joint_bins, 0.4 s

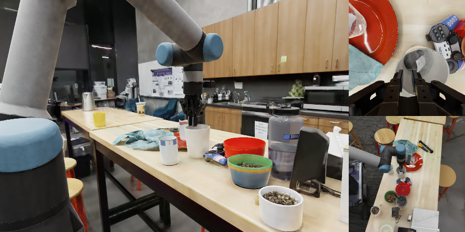R joints -189 -72 102 -119 -86 3, 586 55 140, 0 6 -100, -22 -97 -6, 16. Camera -105 -403 291, 77 61 -15, 62 -79 -5

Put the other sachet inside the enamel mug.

124 133 134 119 128 125 49
